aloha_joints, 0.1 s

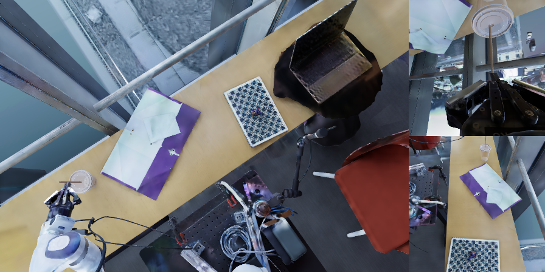R joints 72 60 -45 -88 -32 149 104, 691 375 254, 73 -37 -58, 45 89 -1, 3. Camera 425 -52 1430, 12 -10 -99, -54 -84 1
[1.263, 1.045, -0.784, -1.543, -0.563, 2.601, 1.811, 0.03]

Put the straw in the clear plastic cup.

[1.257, 1.071, -0.783, -1.529, -0.566, 2.621, 1.825, 0.00]
